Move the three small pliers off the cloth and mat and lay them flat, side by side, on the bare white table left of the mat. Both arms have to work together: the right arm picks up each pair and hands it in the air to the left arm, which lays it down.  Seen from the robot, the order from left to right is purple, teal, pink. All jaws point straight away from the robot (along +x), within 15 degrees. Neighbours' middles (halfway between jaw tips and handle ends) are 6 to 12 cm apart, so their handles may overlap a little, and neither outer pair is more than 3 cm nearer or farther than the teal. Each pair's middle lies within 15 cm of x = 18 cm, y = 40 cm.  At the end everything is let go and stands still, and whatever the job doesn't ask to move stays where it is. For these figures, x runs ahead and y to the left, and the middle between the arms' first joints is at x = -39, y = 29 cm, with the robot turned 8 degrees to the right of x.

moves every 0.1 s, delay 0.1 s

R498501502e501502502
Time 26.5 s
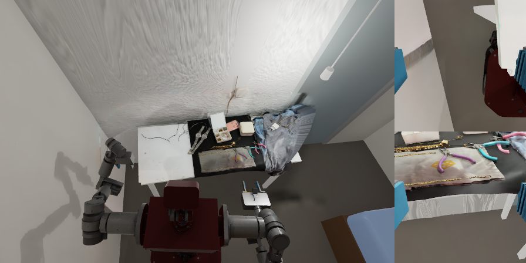C558 R587805350497538593600503502075e585769215 L394805368498600499600502500074e379775329

R496501508500500502500e503509507
R490502516500499506500e507518514
R484503523500498508500e511525522
R478504528499497509500e514529529
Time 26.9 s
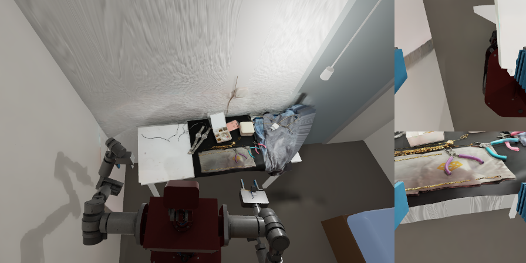C558 R582807355493538592599511503075e588775221 L394805368498600499600502500074e379775329

R473504532498496510500e517532537
R468503536498495509500e519533545
R466504536496494508500e520532552
R467504535494493506500e521528558
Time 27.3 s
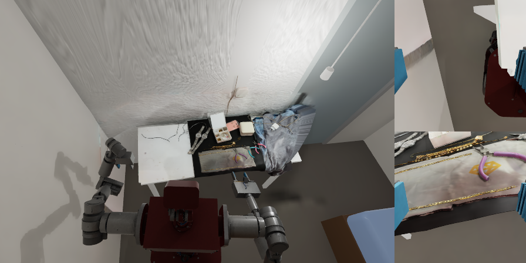C558 R568810369479541589596527510075e596788239 L394805368498600499600502500074e379775329

R470504534493492503500e523522563
R475505532492493499500e523515567
R484505529492495496500e523507567
R494504528491496494500e522500566
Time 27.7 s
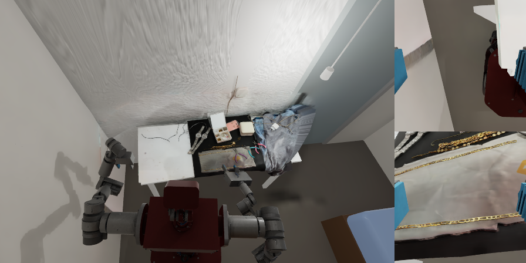C558 R555814382470553579594530516075e606795266 L394805368498600499600502501074e379775329

R506504527491498491500e521493565
R517501526492501489500e521486559
R526499523492503488500e519482554
R531495521493505488500e517479547
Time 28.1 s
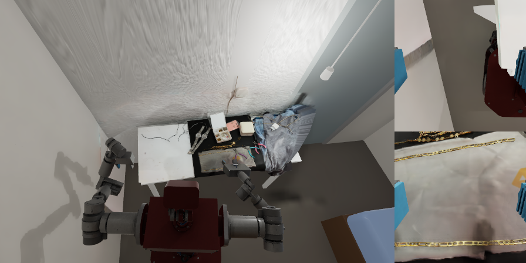C558 R559817390477567571597519513075e613792289 L394805368498600499600502501074e379775329

R534492518494506489500e515478540
R534489516496506490500e513479532
R530489512497506492500e510482524
R523490509498505494500e507486517
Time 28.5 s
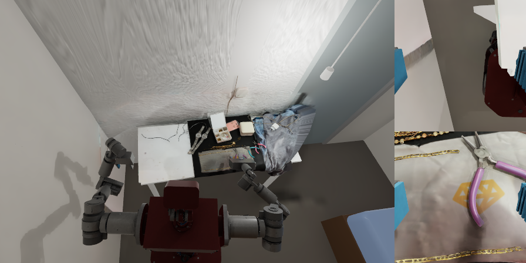C558 R573816396494576565600505504075e619783304 L394805368498600499600502501074e379775329

R514492506499503496500e504492510
R506495504e501497504
R502497503
R500497502
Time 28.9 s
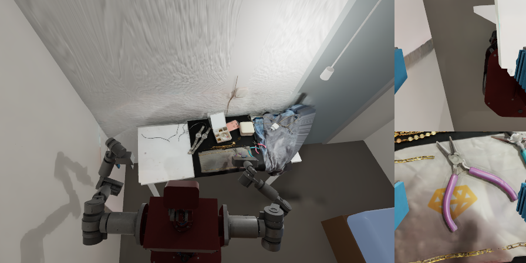C558 R578815398500577563600500500075e621780309 L394805368498600499600502501074e379775329

R500496502
R501496502
R501496502
R500498501
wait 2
R498503504501501500460
R495508507501503500460
R495506505500502500469
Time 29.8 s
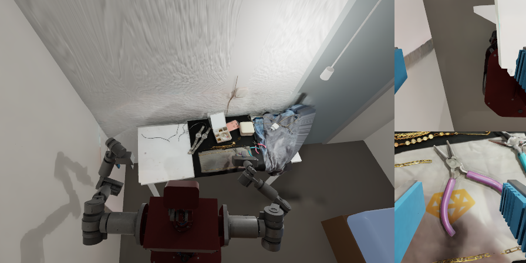C558 R578815400502577564600500498039e620780309 L394805368498600499600502501074e379775329

R495506504500502501481
R495509505500504501492
R496506504
R496507503500502500500
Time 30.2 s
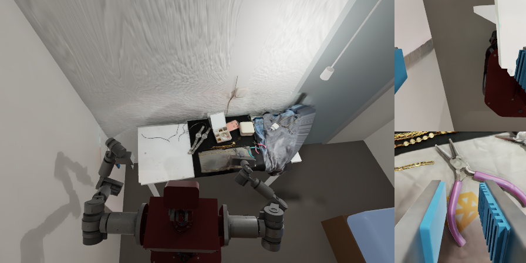C558 R576819401503577564600500494021e616782311 L394805368498600499600502501074e379775329

R496511504500503500500
R497507502
R498507502500502500500
R498511503500503500500
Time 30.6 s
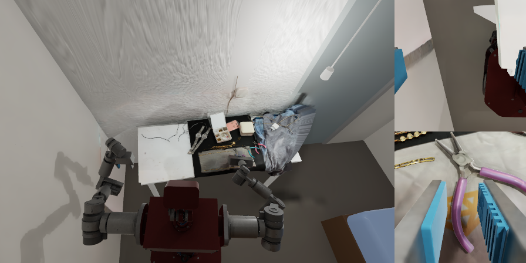C558 R575822403506577564599500490021e614783311 L394805368498600499600502501074e379775329

R498507501
R499508500501502500500
R499512501501504500500
R499508500
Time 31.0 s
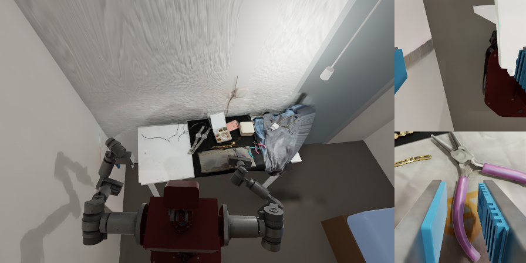C558 R575827403509577564599500486021e612784310 L394805368498600499600502501074e379775329

R499504500
R500504500
R500504500
R500503500
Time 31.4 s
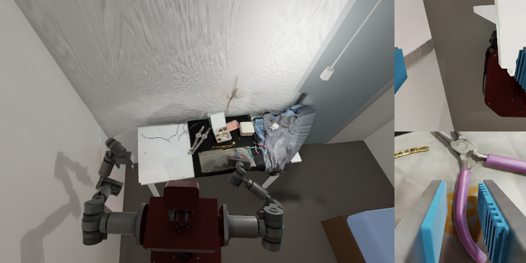C558 R574828403509577564599500485021e611785310 L394805368498600499600502501074e379775329

R500501500500500500479
R499500500500500500479
R499500500500500500492
R500500500500500500492
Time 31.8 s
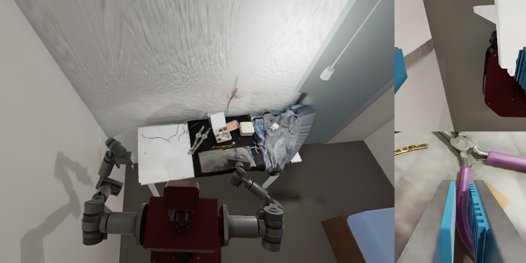C558 R574829403509577564599500485009e611785310 L394805368498600499600502501074e379775329

R500500500500500500492
R500495500
R500491500
R494479497
R489468494
R485464493
